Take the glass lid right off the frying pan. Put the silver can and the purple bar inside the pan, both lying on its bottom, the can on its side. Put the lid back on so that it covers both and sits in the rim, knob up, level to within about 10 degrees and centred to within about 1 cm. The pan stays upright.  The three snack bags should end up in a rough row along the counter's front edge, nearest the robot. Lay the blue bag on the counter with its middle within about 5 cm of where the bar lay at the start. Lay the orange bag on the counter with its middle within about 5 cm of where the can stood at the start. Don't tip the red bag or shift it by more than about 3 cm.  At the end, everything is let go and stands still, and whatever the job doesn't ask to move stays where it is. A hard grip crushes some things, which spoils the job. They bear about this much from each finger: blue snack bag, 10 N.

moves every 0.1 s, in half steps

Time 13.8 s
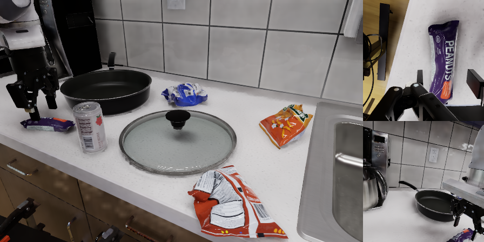C528 R414570392500600499516501599062e424426306

R507564501
R507540501
R506520503
R506506503500502500460
R507500504500502500460
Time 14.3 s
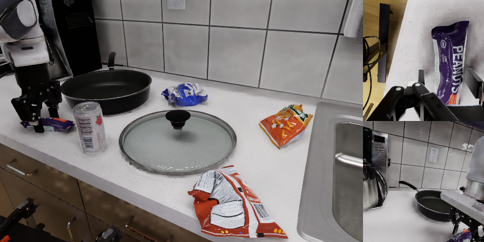C528 R414577392500600499516501599053e425428312

R507498504500502500460
R507498504500500500460
R506498503500500500462
R504502498500500500469
R503502497500500500469
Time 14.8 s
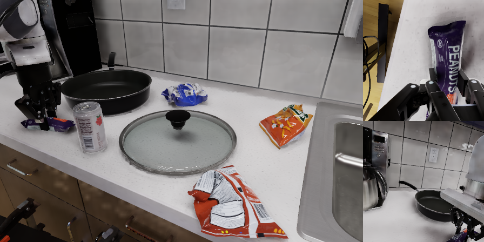C528 R414577393500600499517501599032e425428311

R501502499500500500469
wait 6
R501472499
R501442499
R504396507
R507354513
R524352548
R537368577
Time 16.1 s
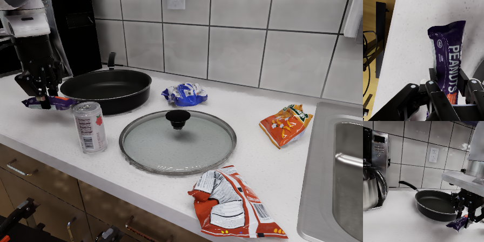C528 R418561398502600501518499598032e424425304

R552422608
R561470630493498504490
R566508646493498504490
R569528657492496503490
R569536663492496503490
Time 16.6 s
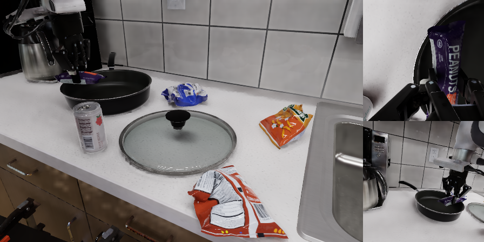C528 R431555421501600503518497598032e428429315

R566534665492496503490
R557526651492496503490
R548518638492496503490
R529510603493496502490
R514504575494496503490
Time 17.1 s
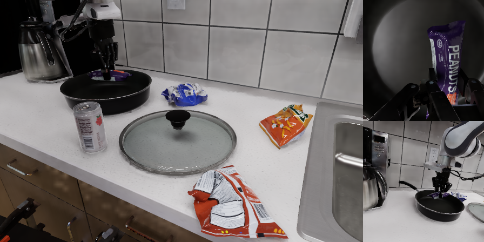C528 R443560444501600501519498598032e433442334

R500496544494494503490
R492490523494494503490
R490486510496496502490
R489486503496496502490
R489486500496496502490
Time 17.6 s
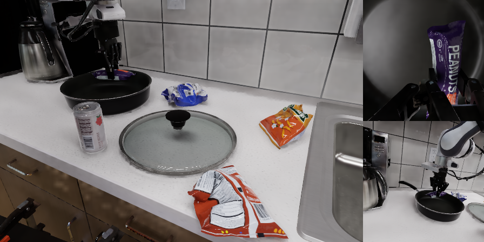C528 R444561448501600501518499598032e434445338

R489488500496496502490
R487492502
R489498500
R492502500
R496504499
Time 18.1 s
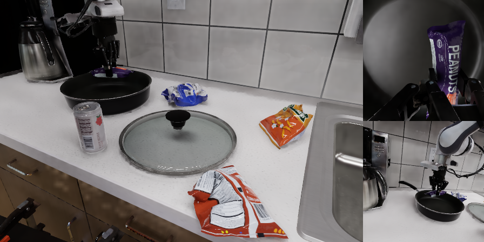C528 R443559448501600499516501599032e434445338

hold
hold
hold
hold
hold
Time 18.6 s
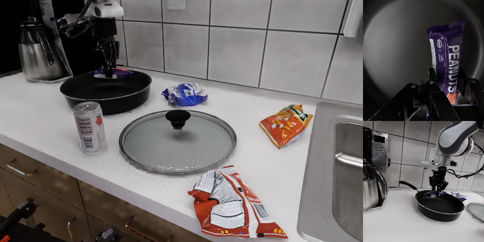C528 R443560448500600499516501599031e434446339

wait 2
R503528500
R503558500
R504578501
R504588504
R503578506
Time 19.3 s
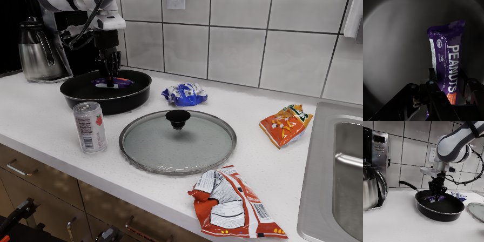C528 R443570448500600497517503599031e434449342

R502562504
R500536506
R500516506
R500504506504500498521
R500500506504500498521
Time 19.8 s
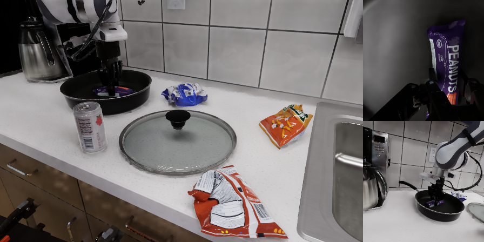C528 R443576448499600497517503599035e435452344

R500498506504500498521
R500498503504500498513
R500464500501500496500
R498432496
R496394469498500484500
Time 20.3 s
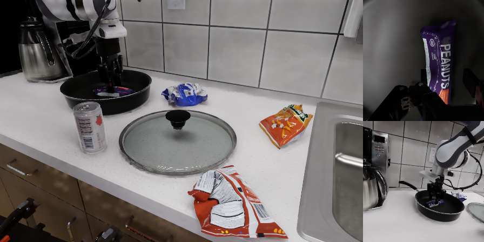C528 R443572450501600500516499599053e433450342

R497366439494500475500
R493386377488502461535
R488416328486504451535
R487448291487504447532
R488468273489504445522
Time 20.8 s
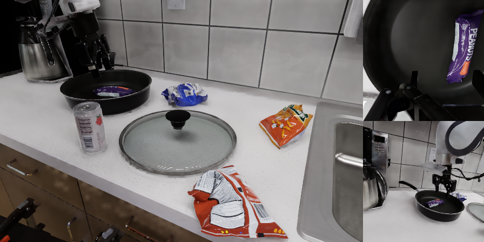C528 R441556432525597496515500599079e426437328

R492472268489504445513
R496470270490504446500
R499466275492504445500
R501462282494504445500
R501462305497502448500
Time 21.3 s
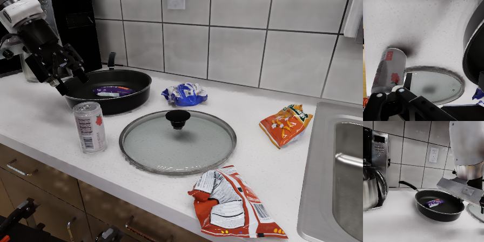C528 R437554393554583487517504599087e421426307

R503462329499500452500
R507466377502500463500
R512470418502500472500
R516472457505500480500
R518476481505500486500
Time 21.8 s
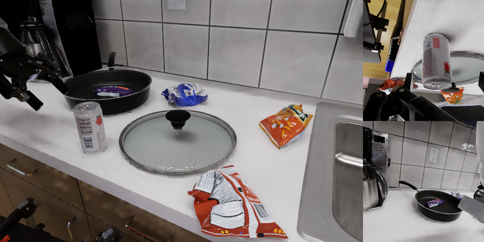C528 R435551373566573486517504598087e421423296

R517478494505500489500
R516478498504500490500
R514478500504500490500
R514480500504500490500
R511482500504500493500
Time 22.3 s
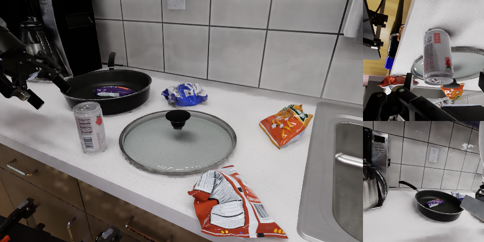C528 R437550372568572486517502598087e421423295

R508488500503500494500
R506494500
R504500498
R503502500
hold
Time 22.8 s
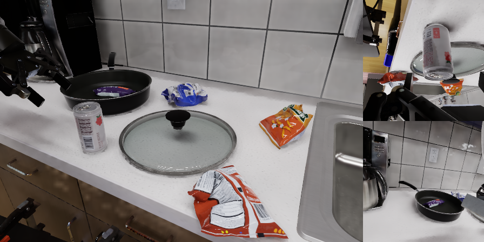C528 R438548372570570487517501598087e421423294

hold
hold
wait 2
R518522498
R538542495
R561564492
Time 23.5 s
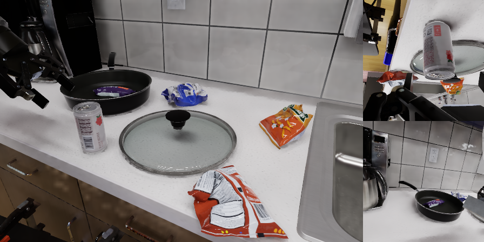C528 R441550372571569487517501599087e421423295

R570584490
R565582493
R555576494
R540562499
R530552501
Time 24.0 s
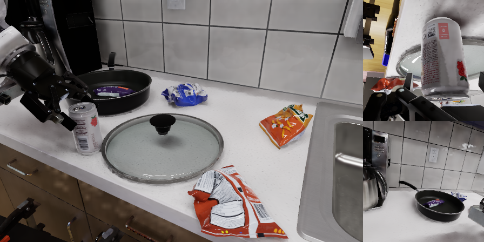C528 R453561369571569487517502599087e423424301

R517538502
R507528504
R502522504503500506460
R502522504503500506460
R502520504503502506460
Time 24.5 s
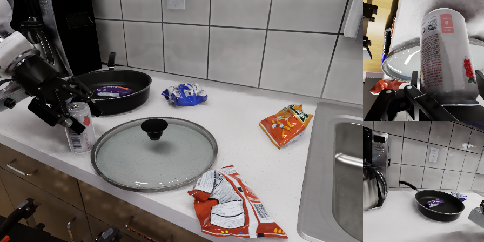C528 R454562370571569487517501599069e423425302

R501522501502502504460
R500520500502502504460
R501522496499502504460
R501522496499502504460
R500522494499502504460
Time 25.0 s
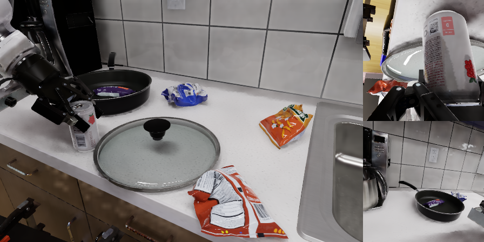C528 R454562370571569488517500599058e423424301

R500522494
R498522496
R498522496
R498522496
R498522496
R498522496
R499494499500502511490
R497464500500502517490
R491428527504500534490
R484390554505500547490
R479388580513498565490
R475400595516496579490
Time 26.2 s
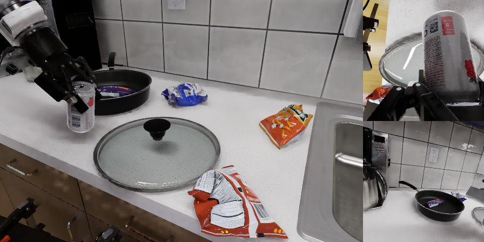C528 R452553377552585488519502598058e426423293

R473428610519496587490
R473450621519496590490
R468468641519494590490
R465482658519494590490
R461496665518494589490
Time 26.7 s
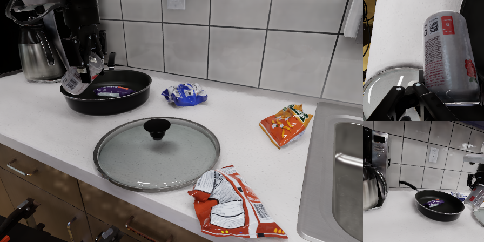C528 R448546397495600500520501598058e431423294

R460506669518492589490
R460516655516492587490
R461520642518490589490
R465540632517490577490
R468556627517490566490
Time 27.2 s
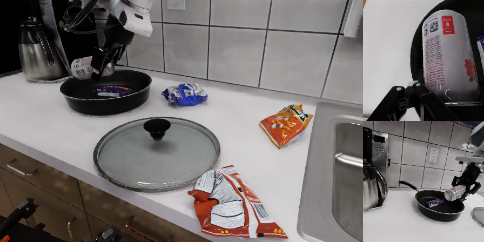C528 R444553419446584510521502598058e433432320

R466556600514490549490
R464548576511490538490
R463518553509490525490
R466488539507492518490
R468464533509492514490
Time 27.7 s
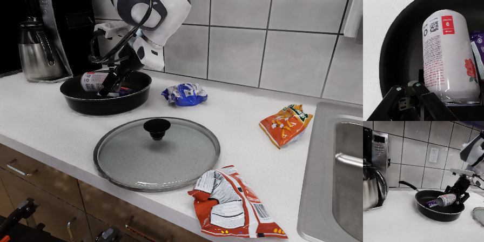C528 R443566426435575510519503598058e438444336

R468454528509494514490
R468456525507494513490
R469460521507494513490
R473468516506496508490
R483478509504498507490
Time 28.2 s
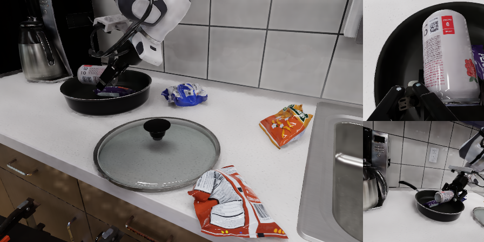C528 R440561430431572511517501599058e438444336

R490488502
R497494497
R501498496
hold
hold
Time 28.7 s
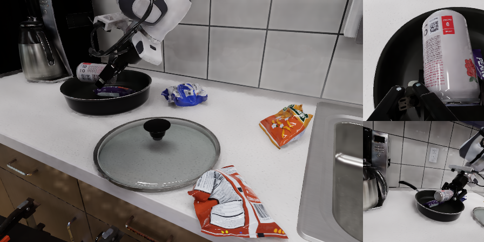C528 R440560430430570511516500599058e438444336

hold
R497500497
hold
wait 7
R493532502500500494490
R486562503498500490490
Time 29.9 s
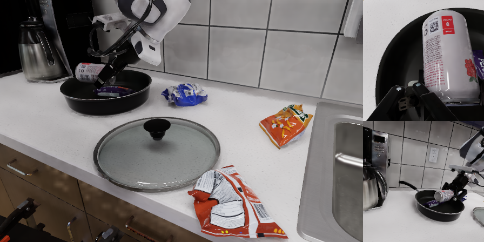C528 R439561429430571511516501599058e438444336

R485578505498500487490
R486584506498500487490
R493576510500500492490
R502566510501500493490
R506548511
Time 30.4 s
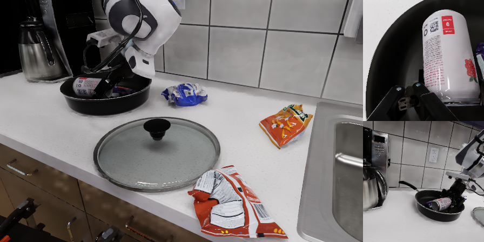C528 R436572428433573510517502599058e437446339

R509532511
R507520513501498496516
R506514514501498496516
R506512514501498496516
R507512513501498496509
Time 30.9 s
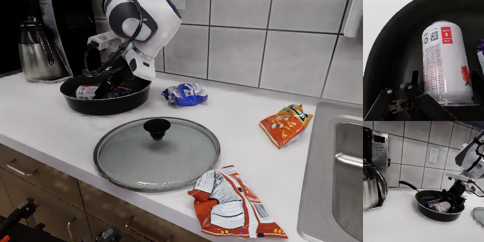C528 R436573429433573511517501599073e437447339

R504484510
R504456507
R507412501501494490500
R507372493500490486500
R529376464498484479500
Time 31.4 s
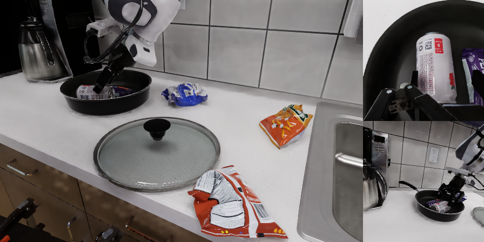C528 R438562432436576511513496599073e436443336

R551394438499478475500
R587436400499472469514
R612468372499466463514
R625486357500462459511
R630490353503458459500
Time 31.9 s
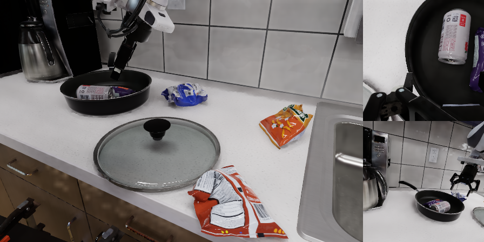C528 R456551418454589502492494600087e436434323

R630490358506458456500
R628488360507458455500
R628486360509456456500
R627486361509456456500
R623486366509458459500
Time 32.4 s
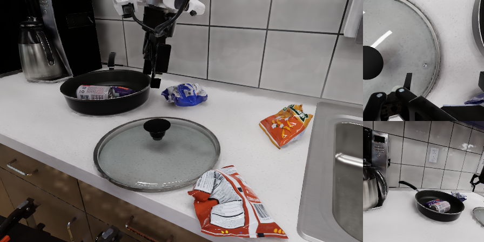C528 R483550395482598497465497594087e437427309

R616488373510458460500
R585500399508466469500
R558510422507474476500
R527512451505482486500
R511510471503488491500
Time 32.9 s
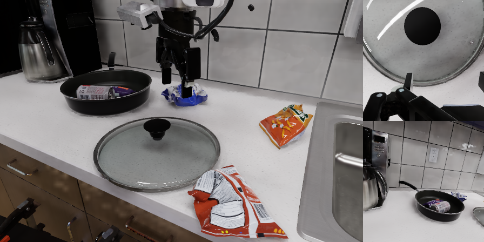C528 R497550381498600499450500586087e438424297

R505504483501492496500
R507500487501496496500
R508498488
R507498487
R505498489
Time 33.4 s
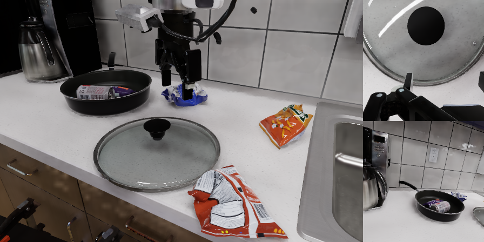C528 R498551380500600500448500585087e438424296

R504498490
R503498494
hold
hold
hold
